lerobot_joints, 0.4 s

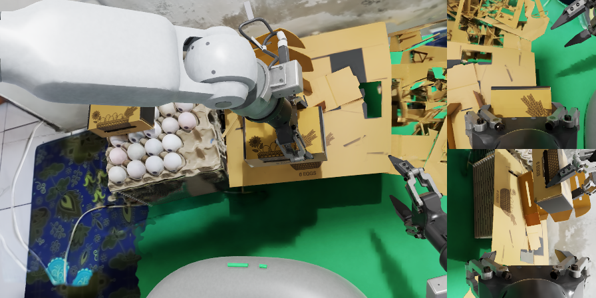R joints -105 42 37 114 -44 13 -6, 364 -257 274, 74 46 -48, 52 6 85, 97. L joints 132 88 -73 -89 -101 31 10, 434 -114 311, 6 -27 -96, -99 -12 -3, 87. Camera 161 -203 1006, 32 33 -89, 10 -94 -32
{"right_j1.pos": -105.3, "right_j2.pos": 42.1, "right_j3.pos": 37.2, "right_j4.pos": 113.5, "right_j5.pos": -44.1, "right_j6.pos": 13.4, "right_j7.pos": -6.3, "right_grip.pos": 100, "left_j1.pos": 132.1, "left_j2.pos": 88.2, "left_j3.pos": -73.4, "left_j4.pos": -88.9, "left_j5.pos": -100.7, "left_j6.pos": 30.8, "left_j7.pos": 9.8, "left_grip.pos": 90}

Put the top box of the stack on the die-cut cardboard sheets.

{"right_j1.pos": -105.3, "right_j2.pos": 42.1, "right_j3.pos": 37.2, "right_j4.pos": 113.5, "right_j5.pos": -44.1, "right_j6.pos": 13.4, "right_j7.pos": -6.3, "right_grip.pos": 100, "left_j1.pos": 139.8, "left_j2.pos": 91.0, "left_j3.pos": -74.1, "left_j4.pos": -83.7, "left_j5.pos": -99.0, "left_j6.pos": 31.0, "left_j7.pos": 6.4, "left_grip.pos": 87}
